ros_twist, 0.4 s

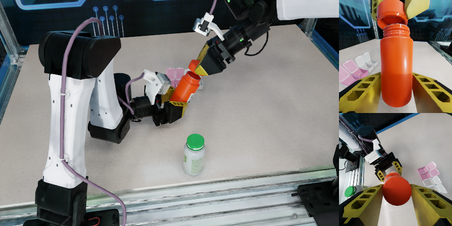R 328 -29 162, 3 76 -65, 94 -25 -24, 51. L 308 25 70, 25 -96 -10, -97 -25 0, 52. Camera -294 136 620, 71 -9 -70, -14 -99 -1

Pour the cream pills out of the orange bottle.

right_twist: {linear: {x: 0.000, y: 0.000, z: 0.000}, angular: {x: 0.00, y: 0.00, z: 0.00}}
right_gripper: {position: 0.033}
left_twist: {linear: {x: 0.004, y: 0.002, z: 0.000}, angular: {x: 0.01, y: -0.01, z: 0.01}}
left_gripper: {position: 0.036}
